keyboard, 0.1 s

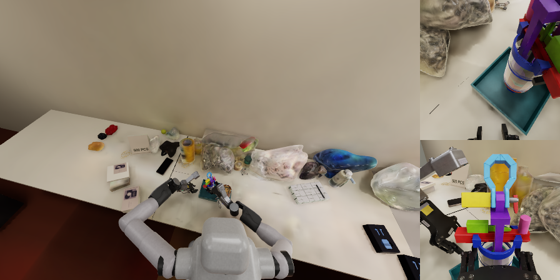R 26 1135 531, -60 22 77, 79 1 62, 62. L -93 1212 536, 49 82 29, 50 1 -86, 35. Camera 1269, 2 76 65, 100 -2 0

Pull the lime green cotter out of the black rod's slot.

R> x11 L> d1 r8 s4 x14
